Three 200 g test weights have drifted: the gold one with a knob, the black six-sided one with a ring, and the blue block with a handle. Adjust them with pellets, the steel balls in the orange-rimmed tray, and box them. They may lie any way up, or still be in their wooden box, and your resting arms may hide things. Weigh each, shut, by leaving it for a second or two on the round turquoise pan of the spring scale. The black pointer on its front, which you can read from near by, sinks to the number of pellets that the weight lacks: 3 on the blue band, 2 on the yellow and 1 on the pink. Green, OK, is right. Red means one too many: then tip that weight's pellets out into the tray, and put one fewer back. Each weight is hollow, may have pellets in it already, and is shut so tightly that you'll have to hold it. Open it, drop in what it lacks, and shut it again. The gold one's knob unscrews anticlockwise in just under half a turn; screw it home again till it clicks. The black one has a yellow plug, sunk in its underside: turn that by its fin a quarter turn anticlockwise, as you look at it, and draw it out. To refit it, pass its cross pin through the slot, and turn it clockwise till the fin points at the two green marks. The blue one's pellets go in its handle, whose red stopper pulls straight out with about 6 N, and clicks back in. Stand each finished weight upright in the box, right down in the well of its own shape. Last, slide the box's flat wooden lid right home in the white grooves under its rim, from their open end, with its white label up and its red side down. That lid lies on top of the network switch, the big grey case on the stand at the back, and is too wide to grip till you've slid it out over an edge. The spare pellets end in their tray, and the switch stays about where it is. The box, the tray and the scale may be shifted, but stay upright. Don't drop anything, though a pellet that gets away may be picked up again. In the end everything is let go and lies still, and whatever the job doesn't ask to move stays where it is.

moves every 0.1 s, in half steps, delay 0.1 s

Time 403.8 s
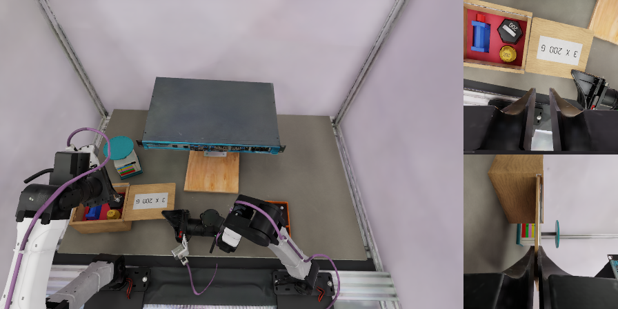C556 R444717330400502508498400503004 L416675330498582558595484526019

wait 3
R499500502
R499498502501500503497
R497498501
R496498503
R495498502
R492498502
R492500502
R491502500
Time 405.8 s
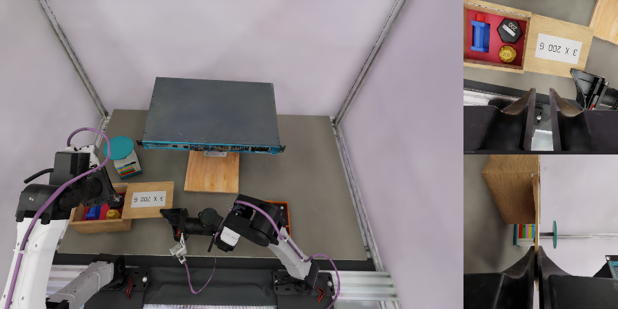C556 R442716331400501508500400502004 L416675330498582558595484526019

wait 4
R501504498
R499504497
R499504497
R498506499
R499508497
R497508498
R497508498
R497510498
R495510497
R495512497
R495512497
R495512497
R496512495
R496512495
R496512495
R496512495
R495510497
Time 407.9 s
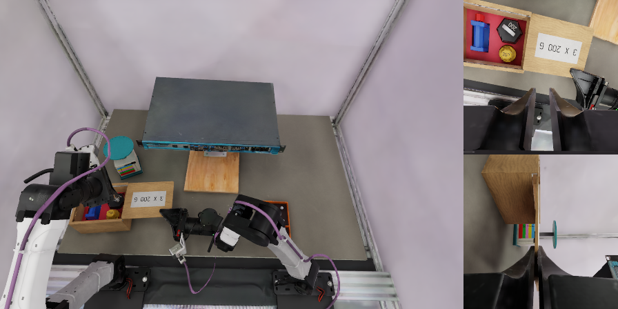C556 R442716331400500508500400502004 L416675330498582558595484526019

R497510498
R497508498
R497508498
R497508498
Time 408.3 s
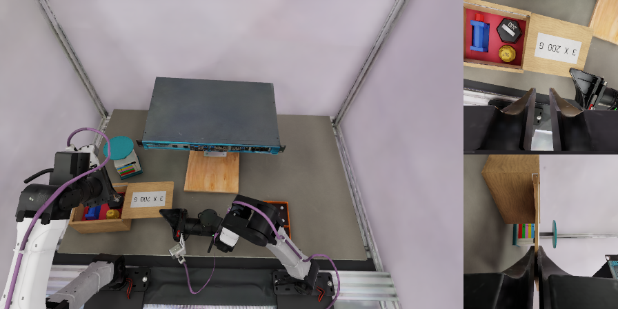C556 R442716331400499509501400501004 L416675330498582558595484526019

R504504497
R511498497
R516494495
R523490496
R523484499497500496497
R525476500498502499497
